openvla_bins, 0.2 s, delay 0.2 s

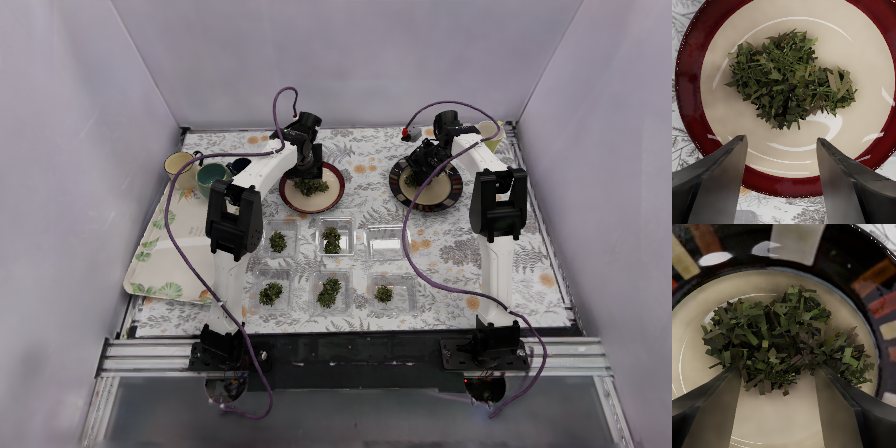R 268 -148 1143, -35 16 92, 65 -66 36, 50. L -88 -136 1086, 2 4 100, 100 -1 -2, 48. Camera 944, -2 -51 -86

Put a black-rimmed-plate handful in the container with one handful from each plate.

128 128 128 128 128 128 132 128 128 128 128 128 128 146
